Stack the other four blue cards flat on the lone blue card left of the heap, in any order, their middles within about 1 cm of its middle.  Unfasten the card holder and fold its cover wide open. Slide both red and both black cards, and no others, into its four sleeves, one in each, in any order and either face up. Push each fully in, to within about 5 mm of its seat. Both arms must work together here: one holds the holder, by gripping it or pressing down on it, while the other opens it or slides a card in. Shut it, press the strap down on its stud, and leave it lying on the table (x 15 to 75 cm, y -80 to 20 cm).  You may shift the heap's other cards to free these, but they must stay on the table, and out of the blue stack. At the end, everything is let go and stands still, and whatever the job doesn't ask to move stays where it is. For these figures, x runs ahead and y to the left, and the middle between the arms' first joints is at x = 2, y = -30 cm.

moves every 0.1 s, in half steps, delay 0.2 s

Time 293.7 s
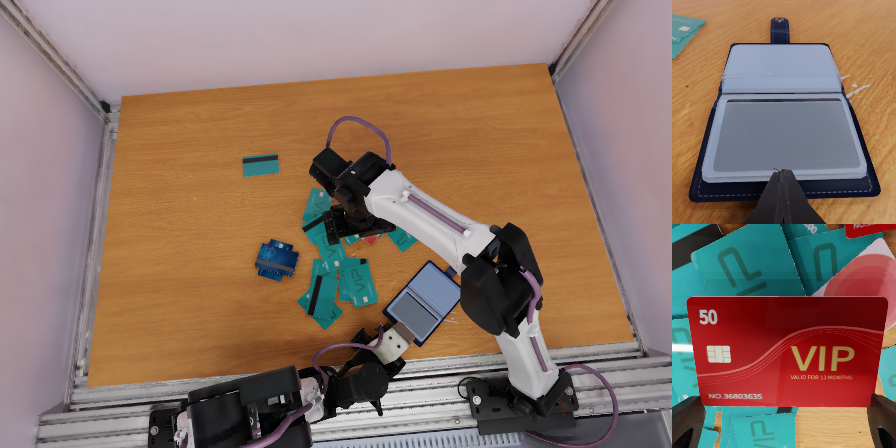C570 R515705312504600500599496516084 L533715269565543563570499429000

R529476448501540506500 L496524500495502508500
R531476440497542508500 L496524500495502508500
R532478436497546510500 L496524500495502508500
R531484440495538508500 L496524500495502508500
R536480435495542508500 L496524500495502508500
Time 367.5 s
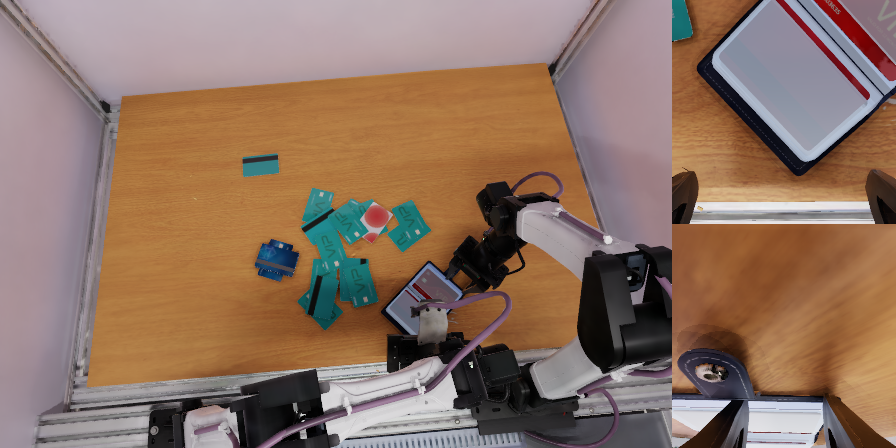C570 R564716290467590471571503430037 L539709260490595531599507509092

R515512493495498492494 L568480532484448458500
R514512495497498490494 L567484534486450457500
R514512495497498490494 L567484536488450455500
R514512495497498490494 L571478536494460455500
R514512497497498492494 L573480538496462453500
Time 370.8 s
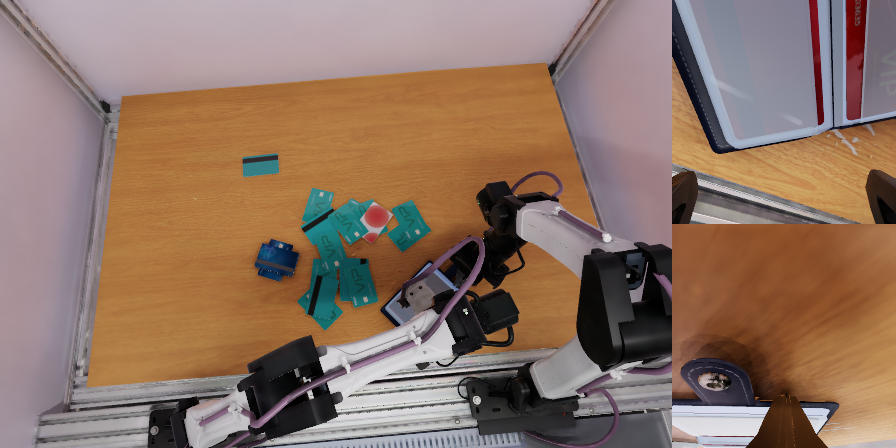C570 R564717290468590470571502430000 L548710264509600505582490557092

R509508493497498494500 L494518499500506498500
R509508493497498494500 L500516502500506498500
R511508493497498494500 L498514502500506498500
R511508493497498494500 L496516500
R509508493497498494500 L492520499
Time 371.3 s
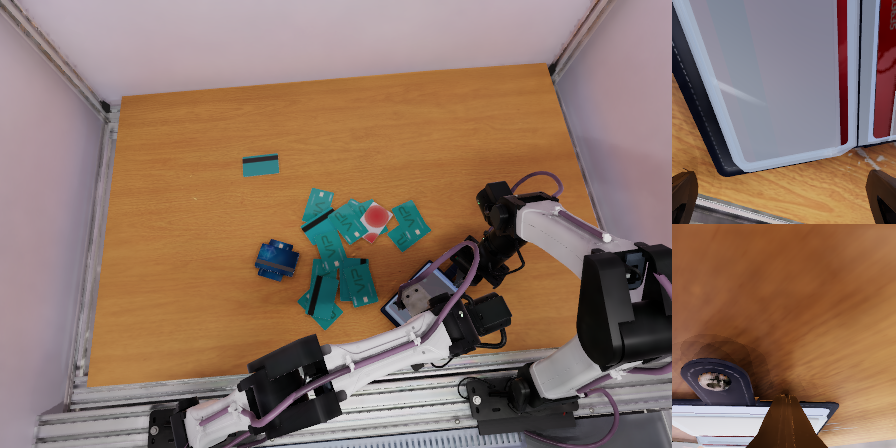C570 R564717290468590470571502430000 L547714263508600504583491555092

R509508493497498494500 L490520499
R509508493497498494500 L490518499
R511508493497498494500 L490518499
R511508493497498494500 L490516499
R511508493497498494500 L490514499
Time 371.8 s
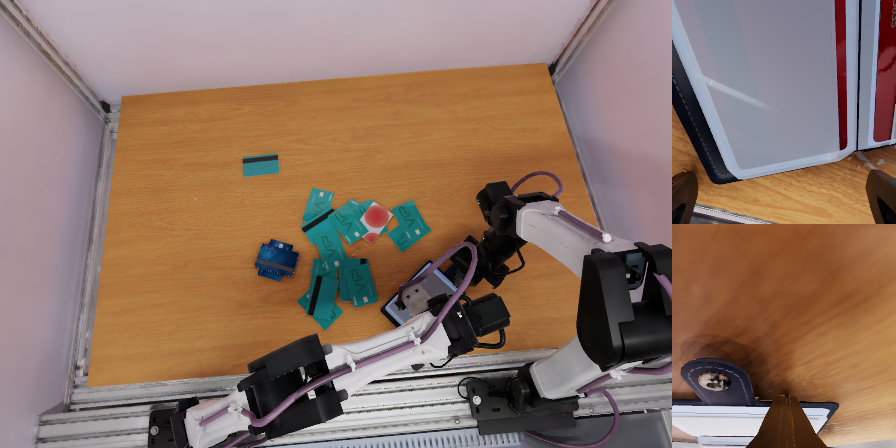C570 R564717290468590470571502430000 L547715263509599505583490555092

R509508493497498494500 L490512497
R509508493497498494500 L490512497
R509508493497498494500 L488512497
R511508493497498494500 L490510497
R511508493497498494500 L490510499
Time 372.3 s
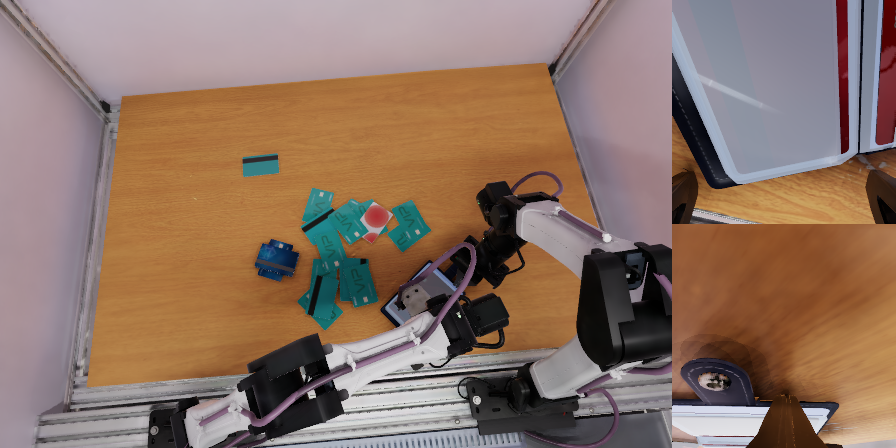C570 R564717290468590470571502430000 L547716263509599505583490555092

R509508493497498494500 L490510499
R509508493497498494500 L490510499
R509508493497498494500 L490510499
R511508493497498494500 L488510499
R511508493497498494500 L488510499
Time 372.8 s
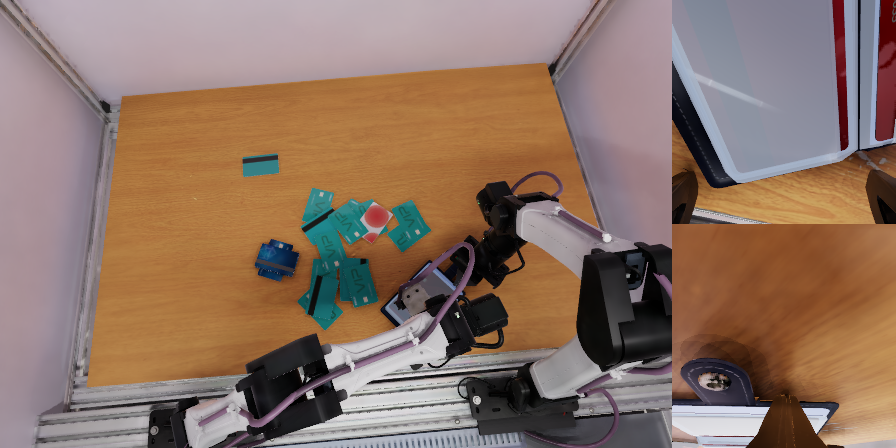C570 R564717290468590470571502430000 L547716263510599504584489553092

R509508493497498494500 L490510499
R509508493497498494500 L490510499
R509508493497498494500 L490510501
R511508493497498494500 L494510503
R511508493497498494500 L499506506
R509508493497498494500 L501506510
R509508493497498494500 L505506512
R509508493497498494500 L509506515
R511508493497498494500 L511506515
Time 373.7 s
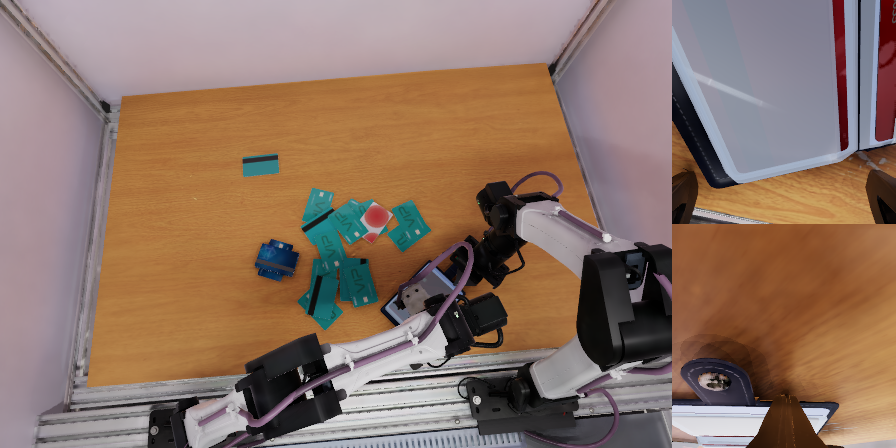C570 R564717290468590470571502430000 L547716263510599504584489553092

R511508493497498494500 L513504517
R509508493497498494500 L515504517
R509508493497498494500 L516504519
R509508493497498494500 L520502522
R511508493497498494500 L518502520
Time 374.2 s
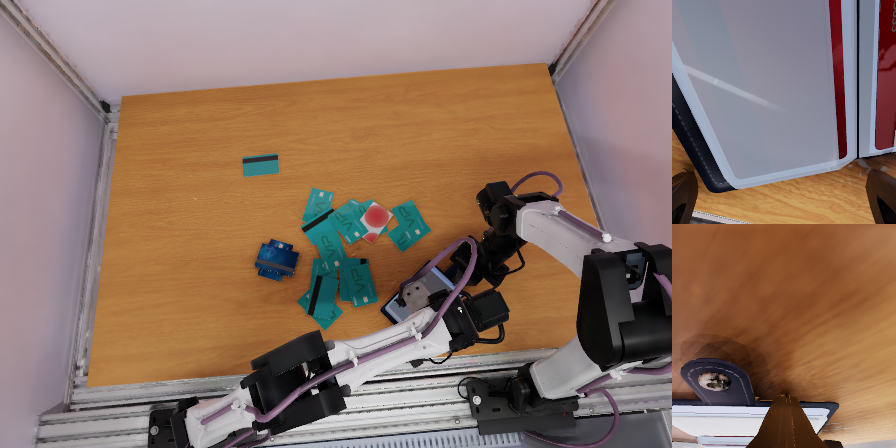C570 R564717290468590470571502430000 L547716264507600502584493553092

R511508493497498494500 L519502518
R509508493497498494500 L517502515506500497500
R509508493497498494500 L517502513506500497500
R509508493497498494500 L517502513506500497500
R511508493497498494500 L517502513506500497500
R511508493497498494500 L517502513506500497500
R509508493497498494500 L515502513504498496500
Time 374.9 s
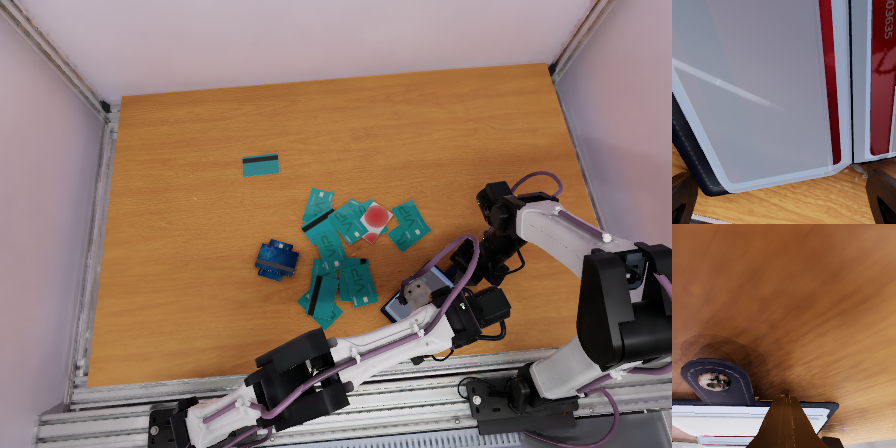C570 R564717290468590470571502430000 L547716265506600502584494553092

R509508493497498494500 L515502511504498496500
R509508493497498494500 L515502511504498494500
R511508493497498494500 L515500511504498494500
R511508493497498494500 L515500511504498494500
R511508493497498494500 L515500511504498494500
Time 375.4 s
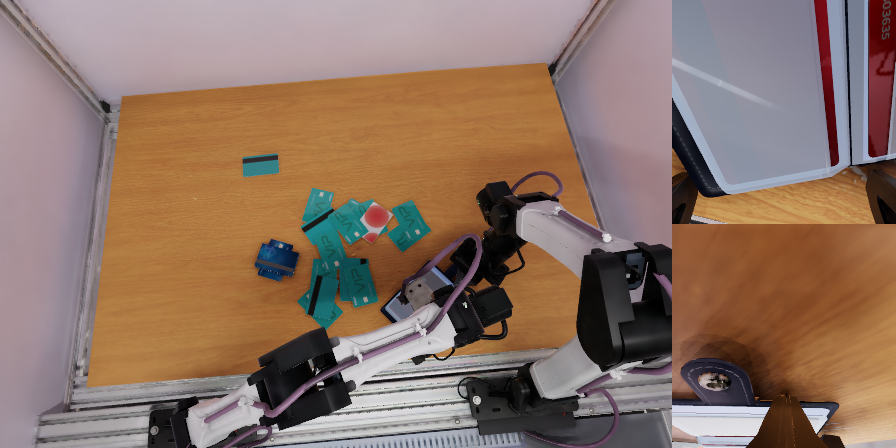C570 R564717290468590470571502430000 L548716265505600501584495553092

R509508493497498494500 L513500511504498494500
R509508493497498494500 L515500511507498493500
R509508493497498494500 L515500511507498493500
R509508493497498494500 L515500511507498493500
R511508493497498494500 L517498513507498493500
R511508493497498494500 L519494516505498492500
R511508493497498494500 L519492516507498493500
R509508493497498494500 L519488516507498493500
R509508493497498494500 L519482516509498489500
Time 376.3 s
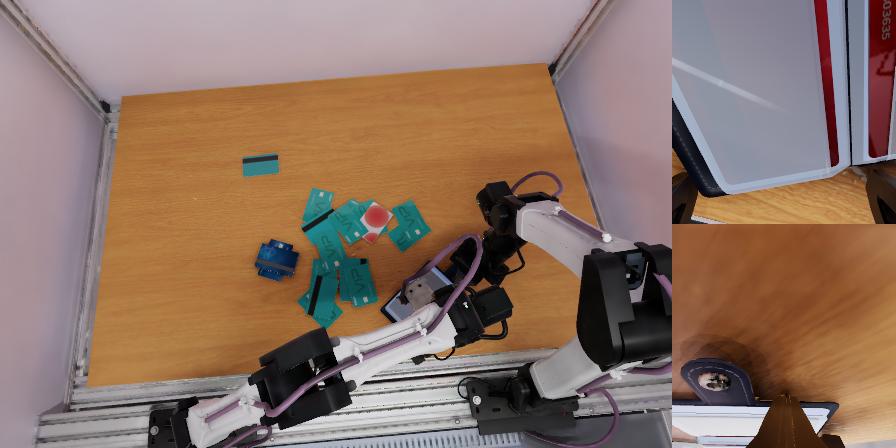C570 R564717290468590470571502430000 L548716265505600501584496553092

R509508493497498494500 L519476516511498485500
R511508493497498494500 L519466516516498477500
R511508493497498494500 L519458516521498470500
R509508493497498494500 L519448516525498462500
R509508493497498494500 L519442518528498460500
R509508493497498494500 L521436518530498460500
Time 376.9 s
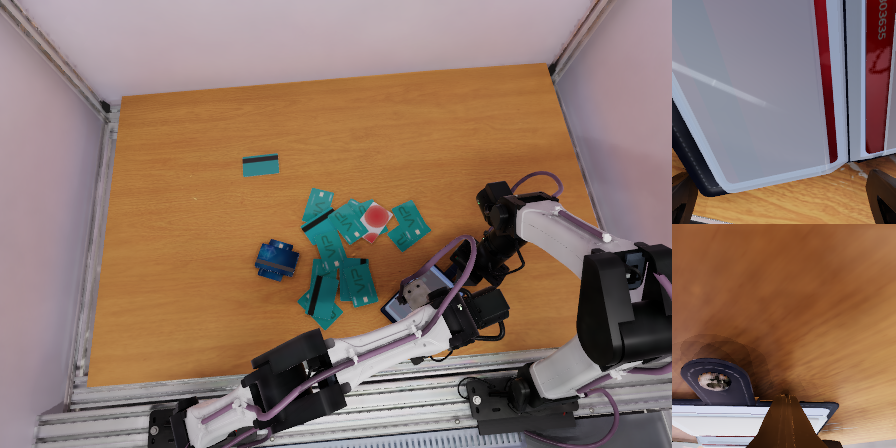C570 R564717290468590470571502430000 L547715265512599504584488553092

R511508493497498494500 L523430518530498460500
R511508493497498494500 L527426518530498460500
R511508493497498494500 L529422519530498458500
R509508493497498494500 L531426517523498464500
R509508493497498494500 L533428515519498469500
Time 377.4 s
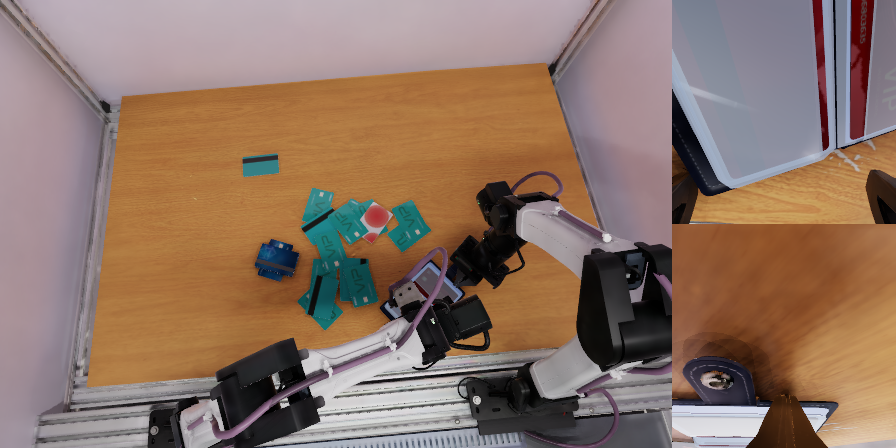C570 R564717290468590470571502430000 L546714266525596515581471551092

R509508493497498494500 L535430515514500475500
R509508493497498494500 L535432513514500475500
R511508493497498494500 L535432513514500475500
R511508493497498494500 L535432513514500475500
R511508493497498494500 L535432515514500475500
R509508493497498494500 L533436515512498477500
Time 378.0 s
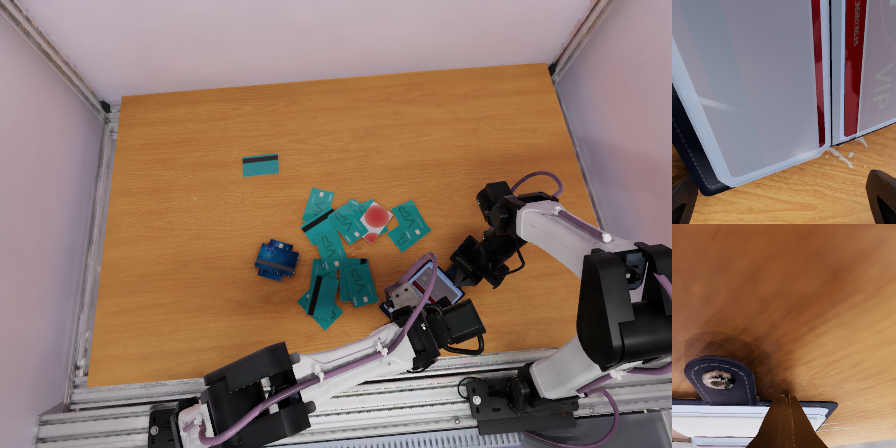C570 R564717290468590470571502430000 L546713266528594518580467550092

R509508493497498494500 L533450513510498479500
R509508493497498494500 L527472512507498485500
R509508493497498494500 L519498508503500492500
R509508493497498494500 L487526487491502509500
R509508493497498494500 L468540475484504521500
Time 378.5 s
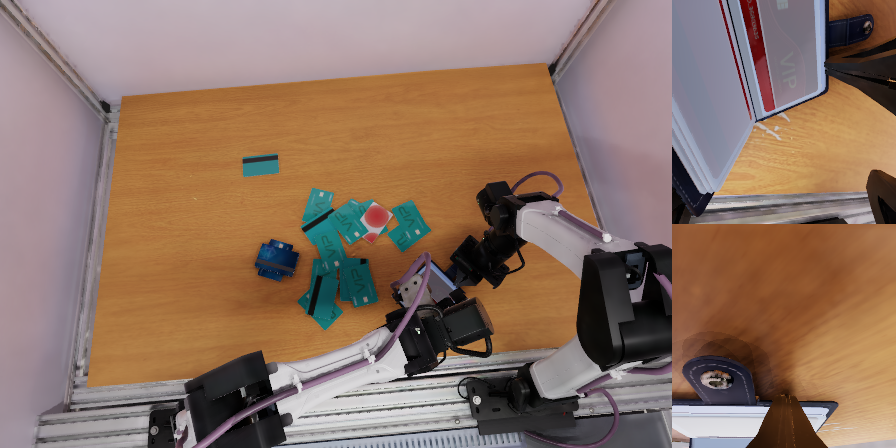C570 R564717290468590470571502430000 L553701270543586528572449547093

R511508493497498494500 L462544473484504523500
R511508493497498494500 L462544473484504523500
R511508493497498494500 L464544475484504523500
R509508493497498494500 L466540479486502521500
R509508493497498494500 L469532483490502519500
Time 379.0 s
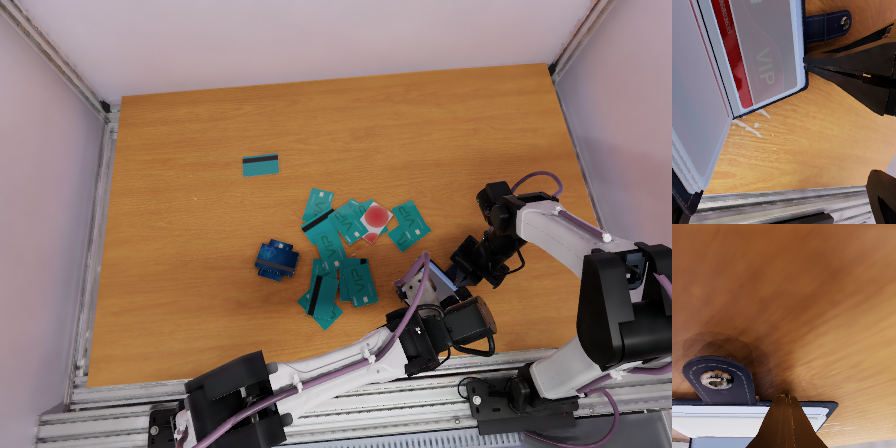C570 R564717290468590470571502430000 L555700270545585528571447546093

R509508493497498494500 L475518490495500514500
R509508493497498494500 L484508495497500508500
R509508493497498494500 L492500499
R509508493497498494500
R511508493497498494500 L500496502
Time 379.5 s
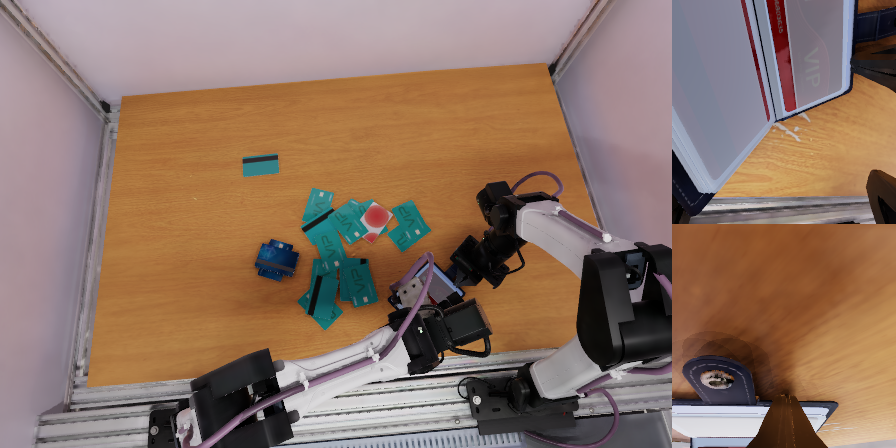C570 R564717290468590470571502430000 L550705268537590522576457548093

R511508493497498494500 L502496502
R509508493497498494500 L504496502
R509508493497498494500 L504496502
R509508493497498494500 L504496502
R511508493497498494500 L504496502
R509508493497498494500 L502496502
R509508493497498494500 L502496502
R509508493497498494500 L502496502
R511508493497498494500 L504490504505500492500
R511508493497498494500 L505484506507500489500
R509508493497498494500 L505478506512500483500
R509508493497498494500 L501472506516498479500
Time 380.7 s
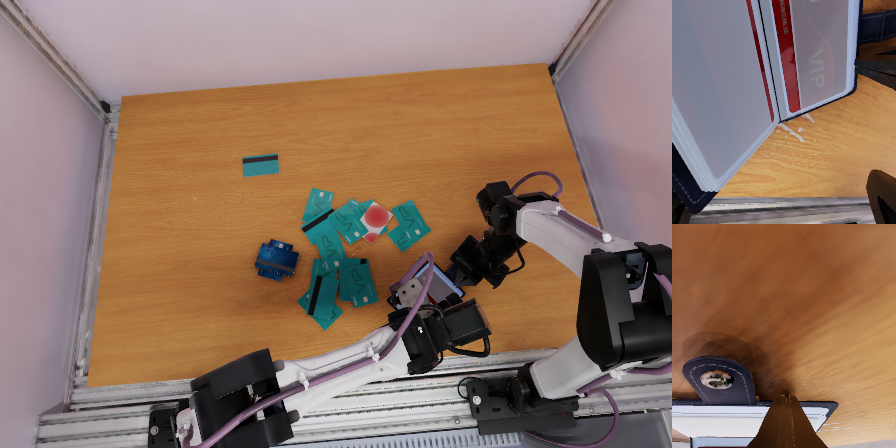C570 R564717290468590470571502430000 L551705268538590522576456548093

R509508493497498494500 L501462508518498475500
R511508493497498494500 L505456510521500472500
R509508493497498494500 L507456513521500472500
R509508493497498494500 L505460512521500472500
R509508493497498494500 L503464514520500474495
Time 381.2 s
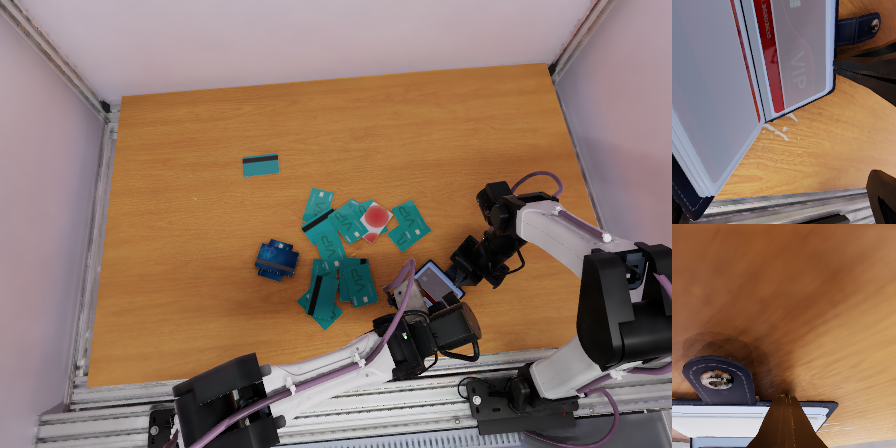C570 R564717290468590470571502430000 L551702269548583529569444545093

R511508493497498494500 L501468516520500474495
R511508493497498494500 L500468520520500476494
R509508493497498494500 L500468524518500475494
R509508493497498494500 L501468532516498479494
R509508493497498494500 L503470536513498483494
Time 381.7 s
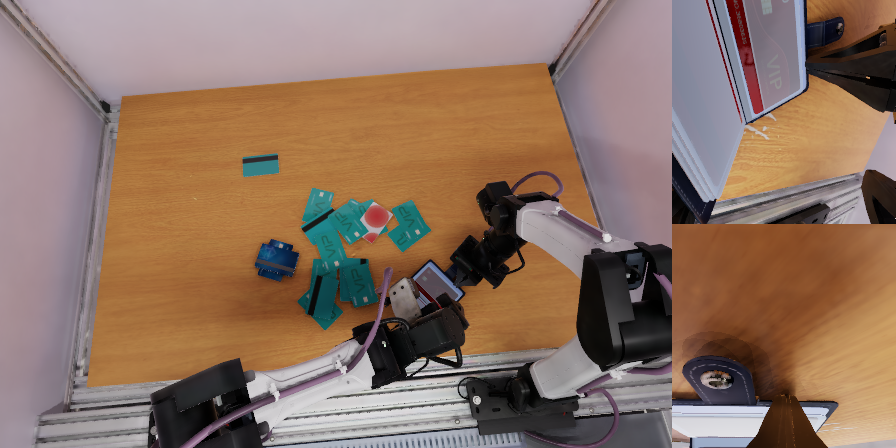C570 R564717290468590470571502430000 L550700271558574535562433540085

R509508493497498494500 L507474541511500487494
R509508493497498494500 L509482541509502491494
R507496493497498494500 L514490543504502494494
R503486492497498494500 L524496544502504498494
R512474501497498494500 L530506543498504502494
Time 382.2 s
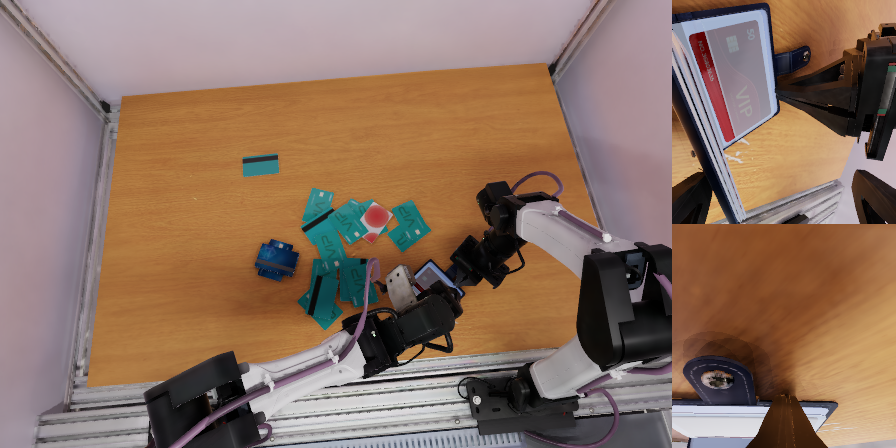C570 R564717290468590470571502430000 L550698278561569539557427538076

R521460512497500494500 L527522538495506510494
R525444536 L512542527491506515494
R521430562 L503554516488506519494
R513440555 L494552503488506517494
R509450557499498506500 L491544491491506515494
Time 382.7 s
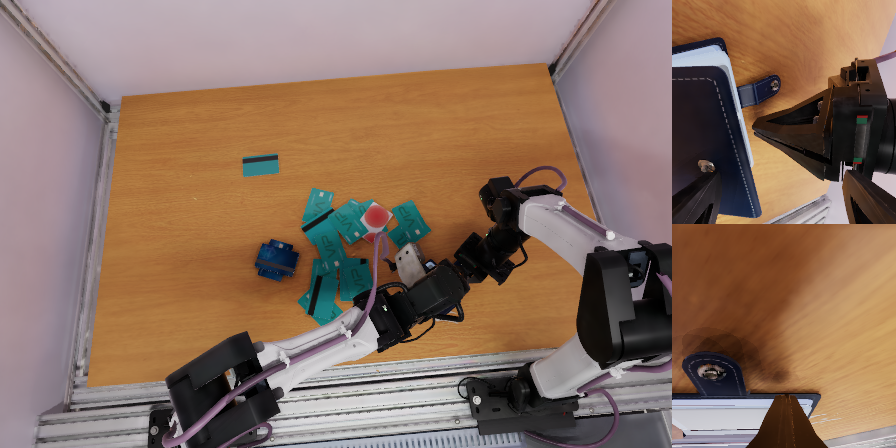C570 R568713294473591469571497430000 L555698288560569540557428539065

R503458556497496506500 L489534485493506511494
R500464550497498506500 L493524485495506508494
R497470534493498513509 L491526483495506508494
R497474508484498523509 L490528481493504507494
R496476502477500530515 L486532481493504507494
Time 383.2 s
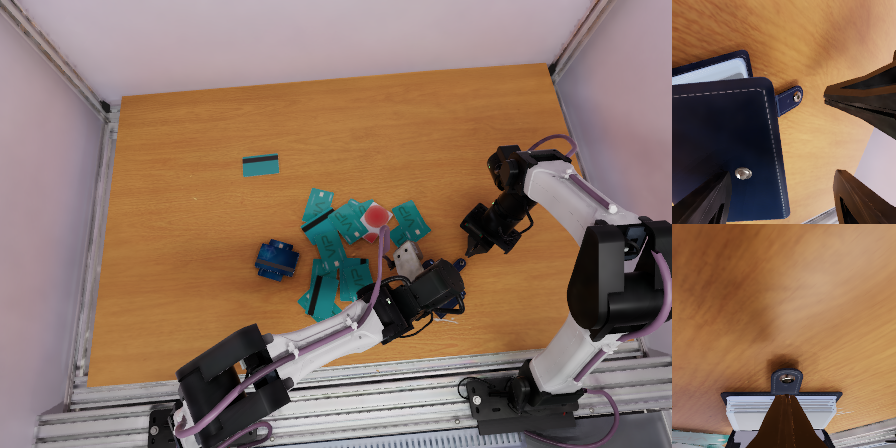C570 R570709305473591468572497431001 L554701288557573538561431540054

R490478503475500536509 L482536478493504509494
R484474503475500538513 L478540476493504509494
R478468502474500540508 L478540474493504509494
R478464502501466554505 L476544472493504507494
R478462500528434569500 L476546472496504506494
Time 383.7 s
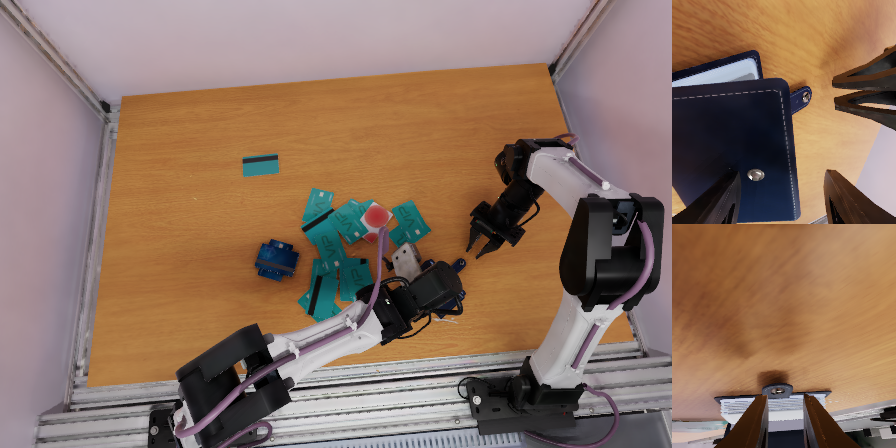C570 R573712305466582455573493432021 L553703288556574537562433541045

R478458500533440559500 L482536476496504504494
R477460506546426566500 L484536479496504504494
R479462508556414573500 L490532481496504504494
R481464510567396584500 L493528485498504502494
R481464510573386591500 L495526486498504502494
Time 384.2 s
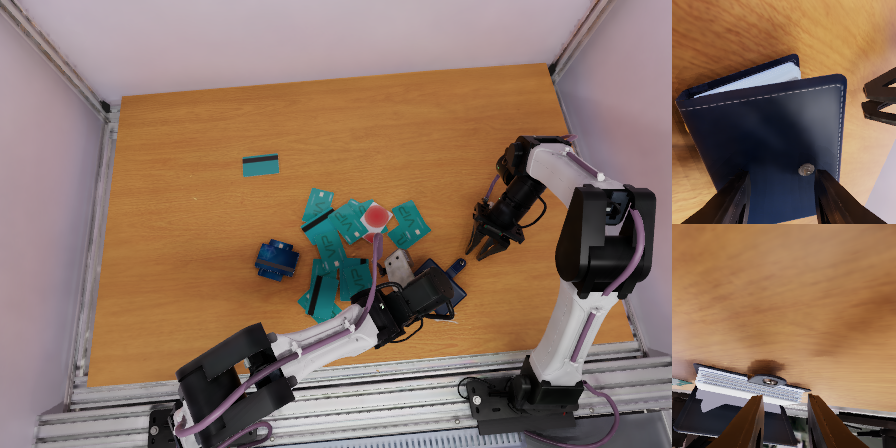C570 R573712304460576449591525466023 L549708286554576536564435542034

R481464510576382595500 L497528486498504502494
R481464510576380595500 L495530486496502502494
R479470510558412573515 L493536483496502504494
R477476508538446553515 L488542481496504504494
R475480508521476534509 L488544481496504504494
